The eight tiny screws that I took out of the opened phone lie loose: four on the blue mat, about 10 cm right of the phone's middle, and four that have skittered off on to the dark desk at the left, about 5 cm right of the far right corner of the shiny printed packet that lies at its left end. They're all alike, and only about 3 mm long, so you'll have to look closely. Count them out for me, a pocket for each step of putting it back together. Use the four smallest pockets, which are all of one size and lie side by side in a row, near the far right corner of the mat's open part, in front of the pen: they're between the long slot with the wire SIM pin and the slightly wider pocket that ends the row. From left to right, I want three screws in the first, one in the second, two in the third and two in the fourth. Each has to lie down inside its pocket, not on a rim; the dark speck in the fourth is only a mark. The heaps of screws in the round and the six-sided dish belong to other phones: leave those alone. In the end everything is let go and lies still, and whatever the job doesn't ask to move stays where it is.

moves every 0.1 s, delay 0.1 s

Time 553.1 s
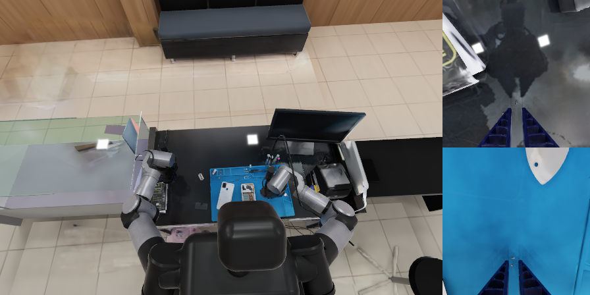C564 R564805321500600501600500505012e608719281 L427804350500600500529500596013e418716288

L501502499
hold
hold
hold
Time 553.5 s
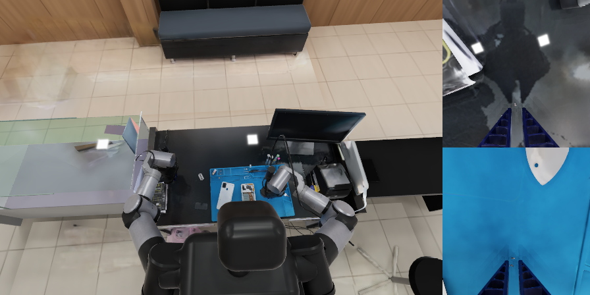C564 R564805321500600501600500505012e608720281 L428805350500600500529500596013e419717289

hold
R500501500 L500503498
R500503500 L500505498
R499502500 L501504499
R499503499 L501503499
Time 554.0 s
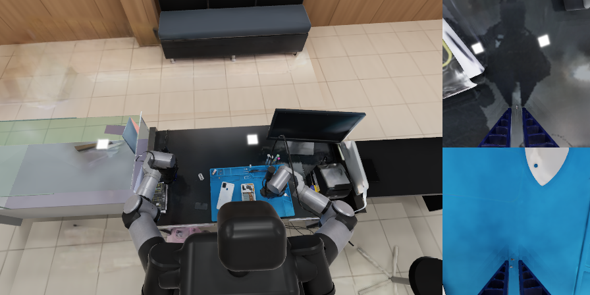C564 R564806321500600501600500505012e608720281 L427806349500600500529500596013e419717288

R500503500 L501504499
R500502500 L501503499
L501502499
hold
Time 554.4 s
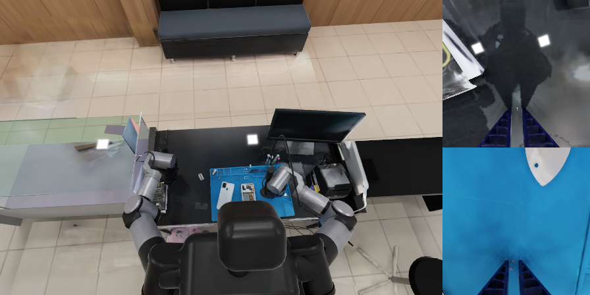C564 R564806321500600501600500505012e607720281 L427807349500600500529500596013e419717288

hold
R500501500500500500495 L501501500500501500495
R500501500500500500495 L501501500500501500495
R500500499499500500495 L501501499500500500495
R500500499499500500495 L501501499500500500495
hold
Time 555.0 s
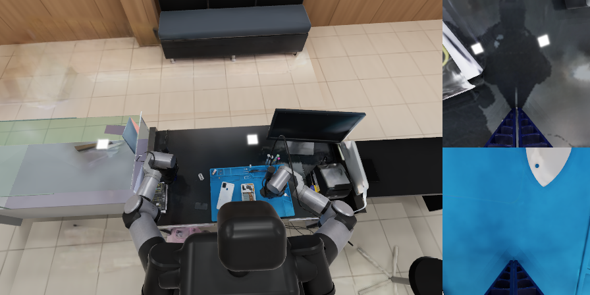C564 R564806321500600501600500505003e607720281 L428807349500600500529500596003e419717288

hold
hold
hold
R500500500500500500506
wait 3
R500490501 L501491499
R501481502502500500500 L502482498500501500500
R504479515509500501500 L519475495500508500500
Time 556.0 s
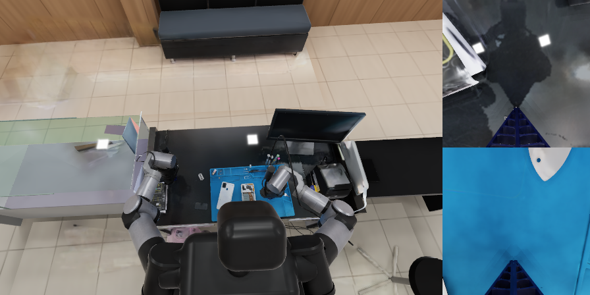C564 R563804320500600500600500505002e608719281 L428805348500600500530500596001e418717288

R506483522514500501500 L537475489500514500500
R507489524516500501500 L554482484501521499500
R506493524516500501500 L560488481501524499500
R507496523515500501500 L564493479500525500500
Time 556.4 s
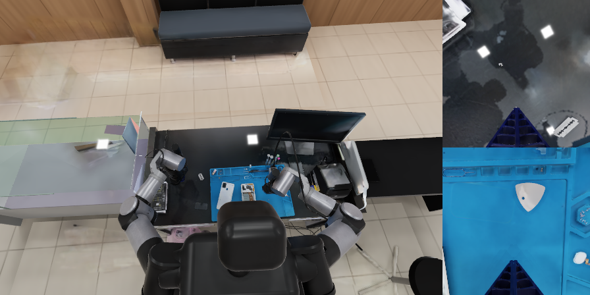C564 R566798329499598520600500505002e613716277 L444797343500600500550500586001e416717287

R506498523515500501500 L564494480500525500500
R507499523516500501500 L565495480501525500500
R507500523516500501500 L565497480501525500500
R508502523515501500500 L565498479500526499500
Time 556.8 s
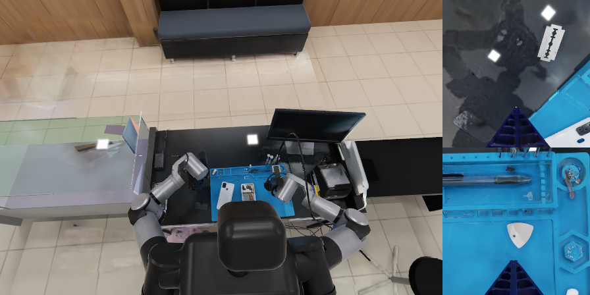C564 R568798340497591542600500506002e616716272 L471796334499600500578501563001e425720290

R507503524515501501500 L564499480500525500500
R505509521512500501500 L563501480501524500500
R506514518509500500500 L563503480501525500500
R503514511505501500500 L555506483501522500500
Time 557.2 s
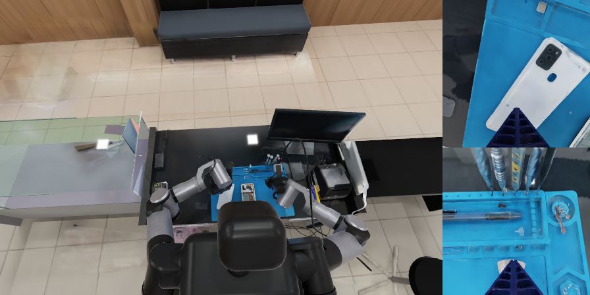C564 R570800349497581559600500506002e616720267 L498796324500600500595500530001e442722294

R502512505e494510496 L549508486500519500500
R501506503 L532513491500513500500
R502500502 L520516495501507500500e519495502
R501498502 L508515499501503501500e510495503
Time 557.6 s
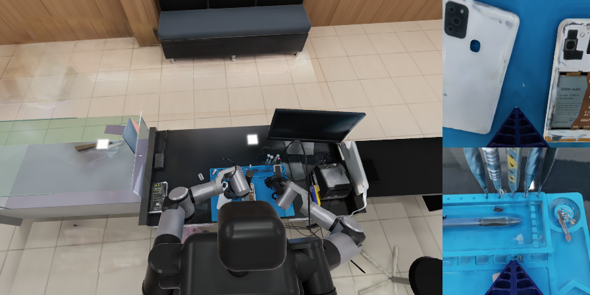C564 R571804351497579561600500505002e614723265 L516801318500600499600500507001e457723295

R501498502 L502511502
R501498502 L500505502
R501498502
hold
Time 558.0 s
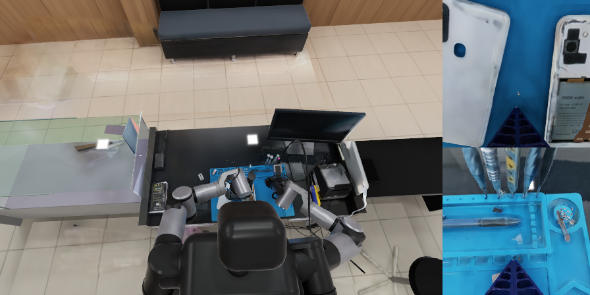C564 R571804351497579561600500505002e614723265 L517805318499600500600501505001e459722296

hold
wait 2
R500500500500500500514 L501500501500500500508
R500500500500500500506 L501500501500500500508
L500499501500500500506
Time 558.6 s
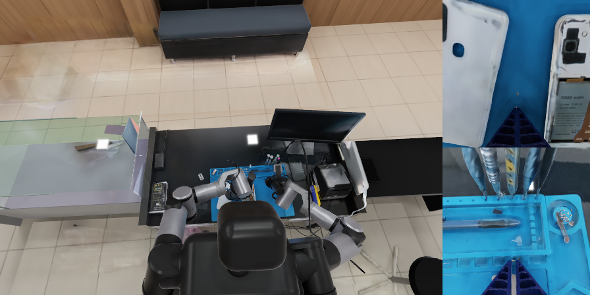C564 R571804352497579561600500505009e614723265 L517805318499600500600501505004e459722296

hold
hold
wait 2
R499492497499503501507 L497492501500501500508
R499484494498506502507 L494484502500502500508
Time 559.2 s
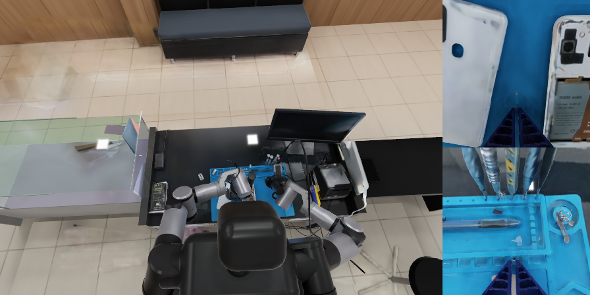C564 R571803351498579561600500504008e613724265 L517805319499600500600500505008e458721296

R496486488495514504500 L480483507500509500500
R494491481492521506500 L466486511500516500500
R489494479492523507500 L450490516500520500500
R491495480492523506500 L443493517500524500500
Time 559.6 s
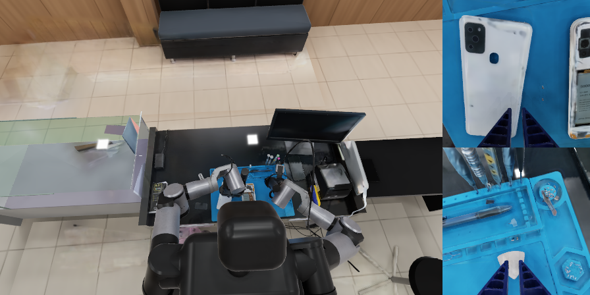C564 R570799345507584553598505479013e612725266 L506798322500600500599500487013e449718298

R491498479491523506500 L440497518500524500500
R491498480492523507500 L441499517500525500500
R491499479492524507500 L439500517500525500500
R492500479491524506500 L439501516500524500500
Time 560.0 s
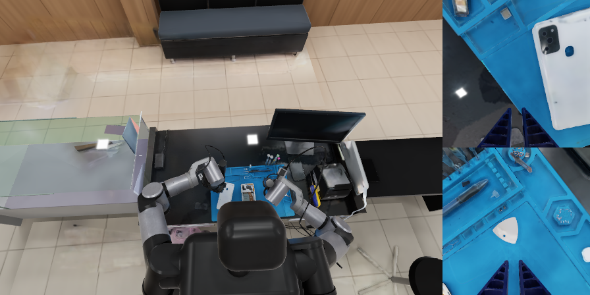C564 R567798336515591538583509446013e605731267 L481796330500600500587500450013e430712297

R492501479491523506500 L439502517500524500500
R493501479492523506500 L439503517500524500500
R493503478491524506500 L438505517500523501500e476497486
R492505477491524507500 L438507517500524501500e481499487
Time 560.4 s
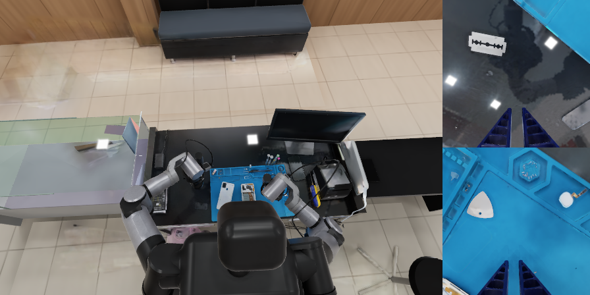C564 R565799326517596521558507419013e599735268 L456797338500600501560500420013e417707293

R493509480492521506500e499500502 L447509514499519500500
R495513482492518505500e504496503 L454510512500515500500
R499512491496509502500 L469513508500511500500
R499512497499503500500 L478516504499506501500
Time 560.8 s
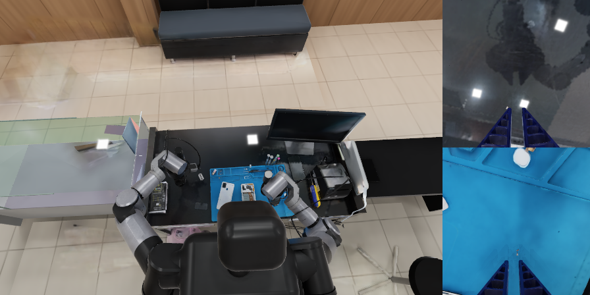C564 R562802319513599506533501406013e597736268 L435800344500600501534501406013e412707290

R499508498 L491516501
R498503498e510490508 L497514499
R499501499e510490508 L500508498
L499504498
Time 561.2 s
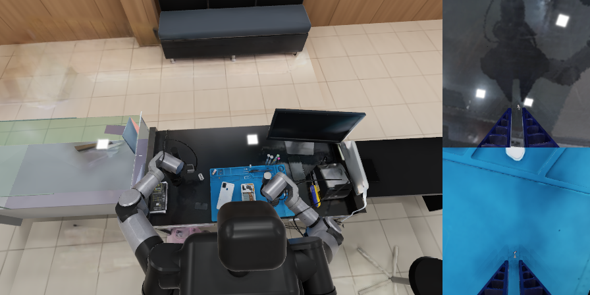C564 R562805318513599505531501405013e599735269 L431805345500600500531500405013e414708290

L499502499
L499502499
L500502499
L501502498
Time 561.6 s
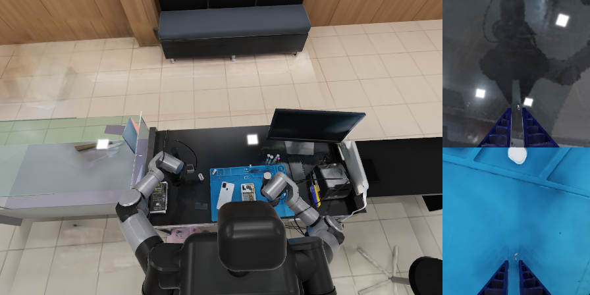C564 R562805319513599505531501405013e599735269 L431805345500600500531500405013e414709290

L500501499
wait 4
R500501499 L500502499
R500503498 L500504498
R500504498 L499504498
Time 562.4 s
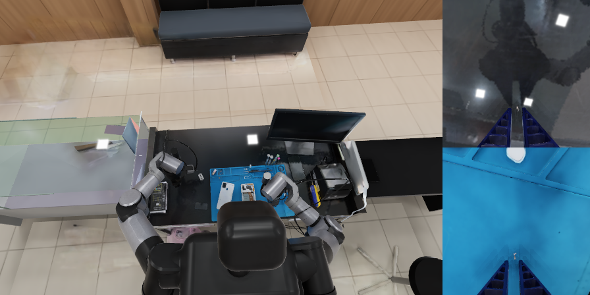C564 R562805318513599505531500405013e600734270 L431806345500600500531500405013e414709290

R500504499e508492506 L499504499
R500502500e508491507 L499502500
hold
hold
